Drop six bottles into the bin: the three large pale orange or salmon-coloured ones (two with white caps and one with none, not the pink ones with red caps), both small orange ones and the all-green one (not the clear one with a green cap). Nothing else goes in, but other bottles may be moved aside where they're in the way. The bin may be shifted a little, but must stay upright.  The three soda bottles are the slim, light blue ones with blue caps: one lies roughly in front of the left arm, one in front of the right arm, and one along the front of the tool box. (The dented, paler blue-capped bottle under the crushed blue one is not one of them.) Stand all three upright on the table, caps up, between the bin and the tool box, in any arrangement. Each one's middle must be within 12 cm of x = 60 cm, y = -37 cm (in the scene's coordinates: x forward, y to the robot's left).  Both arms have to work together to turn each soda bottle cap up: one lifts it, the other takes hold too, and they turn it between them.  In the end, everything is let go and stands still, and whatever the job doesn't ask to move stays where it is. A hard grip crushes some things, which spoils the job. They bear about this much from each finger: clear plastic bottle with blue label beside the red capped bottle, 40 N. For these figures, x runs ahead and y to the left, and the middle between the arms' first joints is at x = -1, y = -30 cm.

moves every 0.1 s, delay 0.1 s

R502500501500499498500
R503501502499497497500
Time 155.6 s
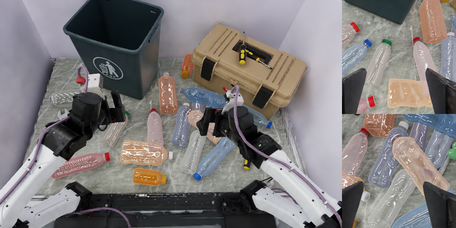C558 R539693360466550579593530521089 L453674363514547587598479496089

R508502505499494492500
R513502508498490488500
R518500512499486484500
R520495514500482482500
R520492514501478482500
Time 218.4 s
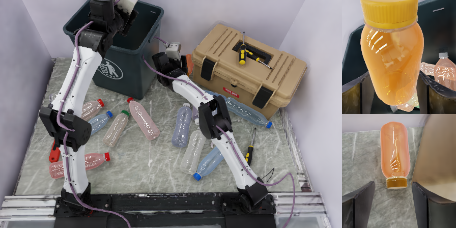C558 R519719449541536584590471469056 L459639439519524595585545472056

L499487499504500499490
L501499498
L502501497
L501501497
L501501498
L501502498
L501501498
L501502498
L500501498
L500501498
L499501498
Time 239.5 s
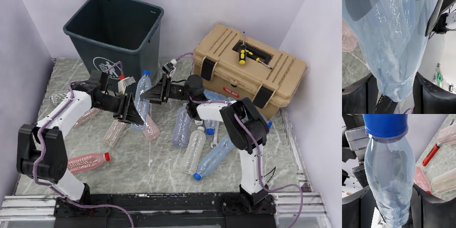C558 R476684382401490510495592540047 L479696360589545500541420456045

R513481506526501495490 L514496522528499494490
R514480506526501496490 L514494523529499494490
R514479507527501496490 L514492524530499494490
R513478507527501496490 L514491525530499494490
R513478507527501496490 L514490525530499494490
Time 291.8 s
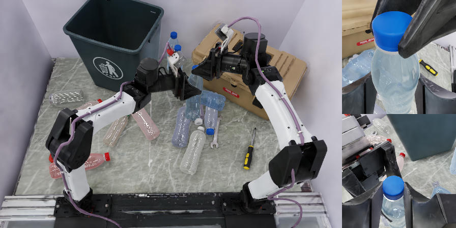C558 R522654390413523543548529583029 L530672385597509524526471408049

R490492502520496501490 L490498512519496501490
R491494502515496501490 L491499509515497501490
R491494502515497501490 L491499509514497501490
R491495502515497501490 L491500509515497501490
R492497502514497501490 L492502508514498501490
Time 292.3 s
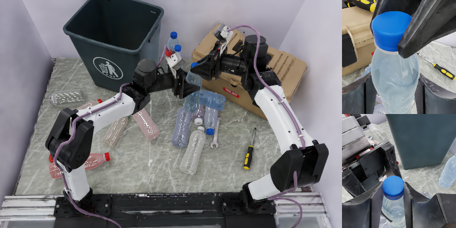C558 R521651390412517544546515588029 L529671388596503528528485405049

R493497502513497501490 L493502507512498501490
R494497502510498501490 L494502506509498501490
R495499502507498501490 L495504504506499501490
R495501503504499501540 L495505502504499501490
R496502503503499501540 L495507502
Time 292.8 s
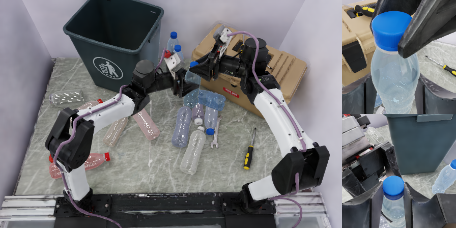C558 R520650389411512544544504590029 L528669390595499530530496405049

R496503503502499501540 L495508501
R497505503501499500517 L496505501
R498506502499500500514 L497500502
R499505501499500500509 L497498502
R499506501 L498498502
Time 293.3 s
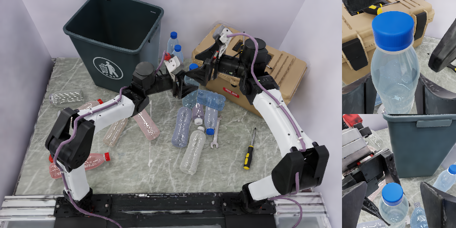C558 R519649390410509543544501590080 L527672390595500530530498405049

R500505502 L499498501
R500503501
R500502501
R500502501
R500502501
R500502501
R500502501
R500502501
R500502501
R500502501
R500502501
hold
R503502500 L498501501499499500490
R506501498 L496502502499497500490
R511501496 L491505506499491501490
R515502493 L485509509499486501490
R522500488 L478511513500479501490
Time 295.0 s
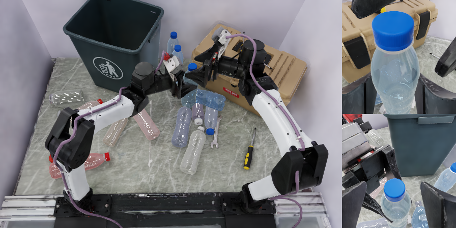C558 R519651390410510543543502590081 L526674391594501534534498406049

R529497485 L474506515502475500490
R537492479 L471498516505472499490
R541489475504499500500 L470493518506471498490
R543487474504503499500 L471494517507471498490
R542486473504508498500 L472497516506471498490
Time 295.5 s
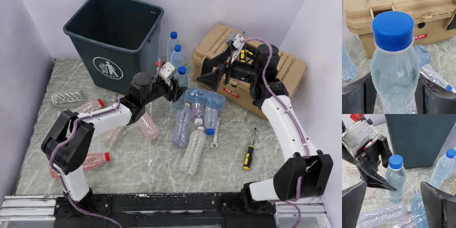C558 R531652387412511546546505589081 L516684398580507560560496420049

R537486475503511498507 L471500516506470498490
R534486477503513498507 L470501516506470498490
R527490484502511498505 L470502517506470498490
R521496490501510499500 L470505518505470498490
R514501496499507499500 L471512520504470499490
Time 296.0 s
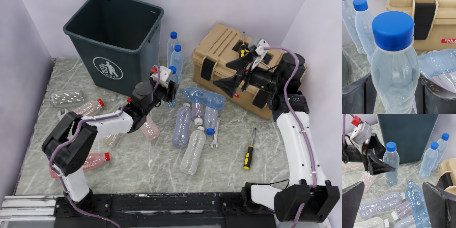C558 R542646379417509556556501583087 L508688403558506581581499442049

R510504499499505499500 L472522522502470500490
R508502500499504499500 L477527528501472501490
R508500499500503499500 L481525534501475500490
R507500499500503499500 L491512541503483499490
R507500499 L498499543504490498490
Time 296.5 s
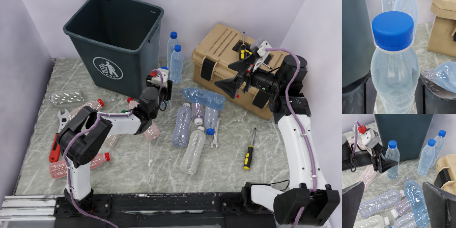C558 R544647379420510559559502581087 L498699413526507596596501474049

R506499499 L501491532505495498490
R504498498 L500491529504497499490
R502498498 L502497525
L506501525
L505504523
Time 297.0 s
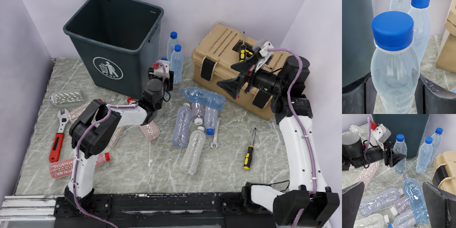C558 R546647378421510560561502579087 L499697424520502598598499480049

L504506518
L504505515
L505505513
L505505512
L505505512
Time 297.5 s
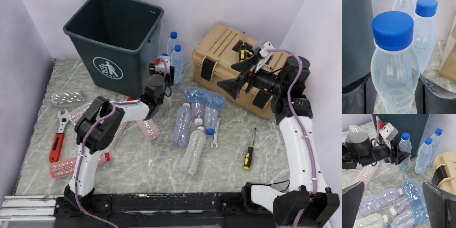C558 R546647378421510560561501579087 L499698430518501598598499482049

L505506511499502502490
L505505510
L504505507
L504505505
L504504503
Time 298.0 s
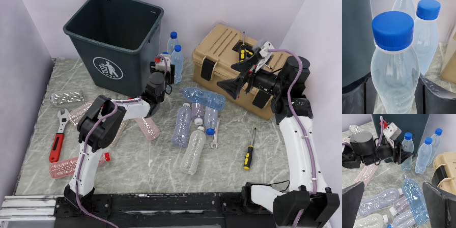C558 R546647378421510560561501579087 L500699433518501598598499482049

L504503503
L503503503
L503503503
L503503503
L502503502
L501502501
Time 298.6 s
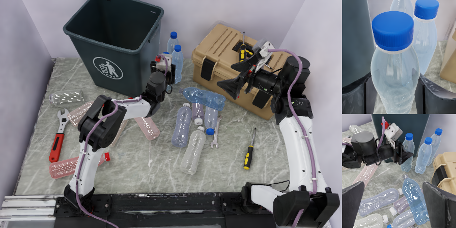C558 R546647378421510560561501579087 L501699434519502598598500481049

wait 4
L499501500
L500503500
L500507500
L500510500
L500510500
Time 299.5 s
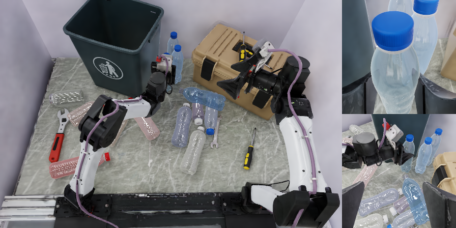C558 R546647378421510560561501579087 L501701434520503598598501480049

L500507500502500499490
L500502500503500499490
hold
L499502499
L499502498
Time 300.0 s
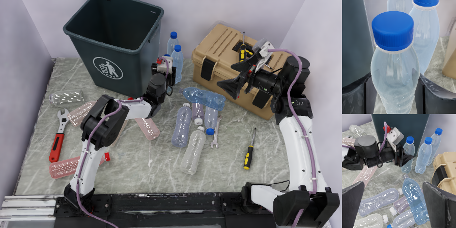C558 R546647378421510560561501579087 L501703434520503598598501480049

L499502498
L499502498
L499503498500500500520
L499505498500500501520
L499504498499500501519
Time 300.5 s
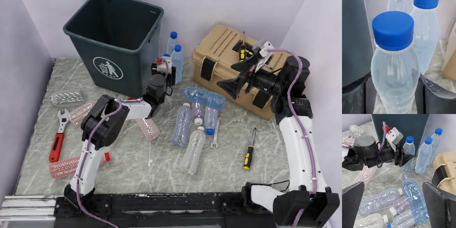C558 R546647378421510560561501579087 L501703434520501598598501480058

L500503499
L500501496
L499499493
L498497488
L498491484
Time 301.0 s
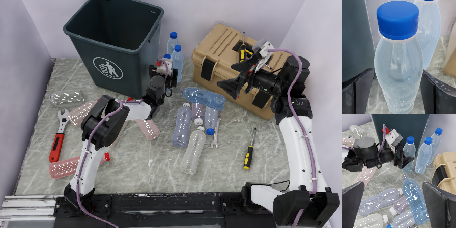C558 R546647378421510560561501579087 L500705434520502598598501480068

L498479479
L497466475504499497500
L498452467506499495500
L499444461508499494500
L500442459506499495500
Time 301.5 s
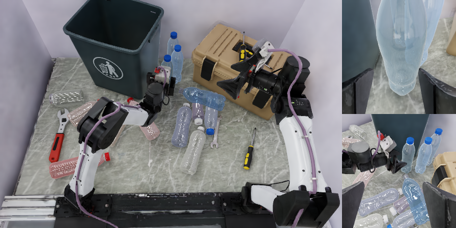C558 R546647378421510560561501579087 L498711426520509598598505479068

L502444461504498496500
L502445463502501499520
L501452462500504503520
L495465467499504503515
L493476475499503503500
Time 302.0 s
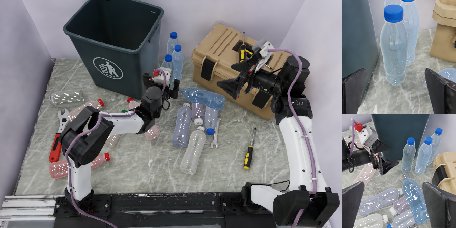C558 R546647378421510560561501579087 L499695412523504597597503476087

L493486482
L495491485
L496490486499502501500
L497485487
L497482487
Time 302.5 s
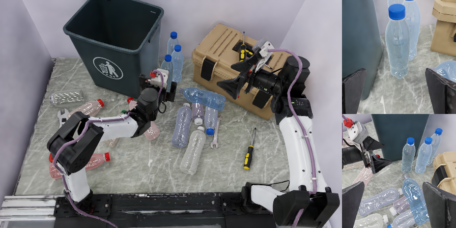C558 R546647378421510560561501579087 L496691406524506597597506475088

L497481487501501498500
L498484488
L499485490
L500487491
L501488492
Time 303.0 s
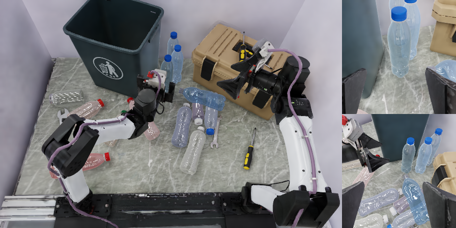C558 R546647378421510560561501579087 L494689404525505597597505475088

L501488492
L501487493
L501487493
L500488494
L500492496
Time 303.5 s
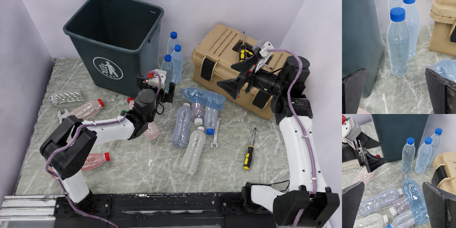C558 R546647378421510560561501579087 L495688403526505597596505474088

hold
L500505500
L500505501
L500504501
L500503501
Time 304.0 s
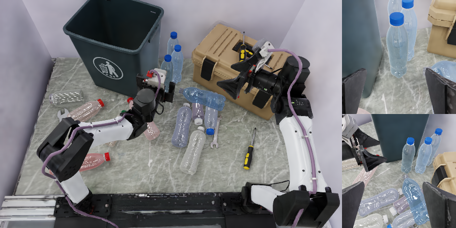C558 R546647378421510560561501579087 L495686402526504596596504474088

L500503501
L500503501
L500503501
L500503501
L500503501
L500503501
L500502501
L500503501
L500502501
L500502501
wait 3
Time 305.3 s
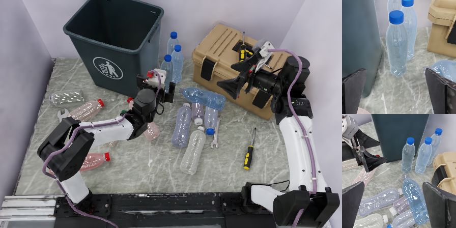C558 R546647378421510560561501579087 L495686402526505596596504473088

hold
hold
hold
hold
hold
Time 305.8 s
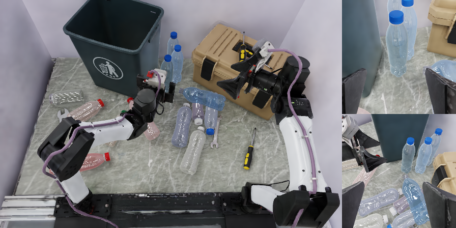C558 R546647378421510560561501579087 L495686402526505596596504473088

done
